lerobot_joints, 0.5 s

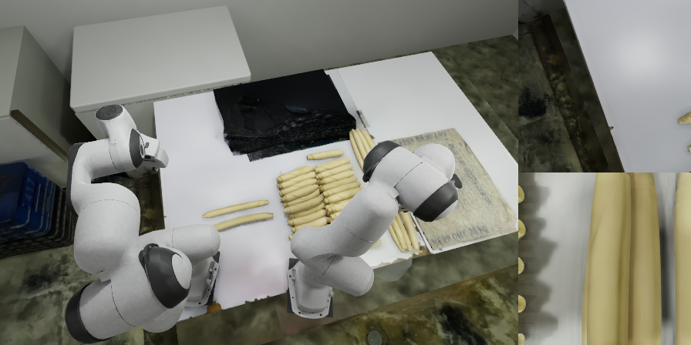R joints -30 22 -22 -134 20 141 -38, 286 -600 86, -6 21 -98, 24 -95 -22, 41. L joints 15 -42 17 -157 15 114 68, 263 414 337, -4 3 -100, -2 -100 -3, 78. Camera -174 -14 1209, 46 2 -89, 8 -100 2
{"right_j1.pos": -29.8, "right_j2.pos": 21.7, "right_j3.pos": -21.9, "right_j4.pos": -134.0, "right_j5.pos": 20.5, "right_j6.pos": 140.9, "right_j7.pos": -38.3, "right_grip.pos": 53, "left_j1.pos": 15.4, "left_j2.pos": -42.3, "left_j3.pos": 17.2, "left_j4.pos": -156.9, "left_j5.pos": 15.1, "left_j6.pos": 113.9, "left_j7.pos": 67.7, "left_grip.pos": 100}

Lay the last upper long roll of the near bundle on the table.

{"right_j1.pos": -30.5, "right_j2.pos": 22.5, "right_j3.pos": -21.2, "right_j4.pos": -133.4, "right_j5.pos": 21.2, "right_j6.pos": 141.4, "right_j7.pos": -38.8, "right_grip.pos": 54, "left_j1.pos": 15.4, "left_j2.pos": -42.3, "left_j3.pos": 17.2, "left_j4.pos": -156.9, "left_j5.pos": 15.1, "left_j6.pos": 113.9, "left_j7.pos": 67.7, "left_grip.pos": 100}
